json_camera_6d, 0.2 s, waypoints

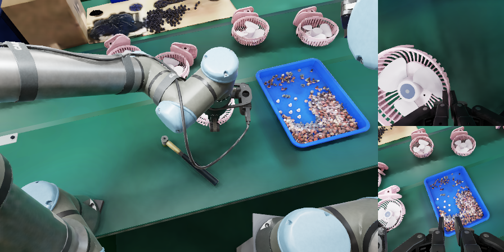R 337 -193 471, 11 6 99, 99 7 -12, 19. L 77 -17 755, 6 36 93, 2 93 -36, 6. Camera 738, -7 -52 -85
{"right": {"position": [0.337, -0.193, 0.471], "rotation": [0.079, -0.996, 0.049, 0.990, 0.072, -0.118], "gripper": 0.019}, "left": {"position": [0.077, -0.017, 0.755], "rotation": [0.998, -0.046, -0.051, 0.025, 0.932, -0.361], "gripper": 0.006}}

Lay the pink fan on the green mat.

{"right": {"position": [0.337, -0.193, 0.471], "rotation": [0.079, -0.996, 0.049, 0.990, 0.072, -0.118], "gripper": 0.020}, "left": {"position": [0.083, 0.002, 0.774], "rotation": [0.998, -0.047, -0.048, 0.027, 0.932, -0.361], "gripper": 0.000}}
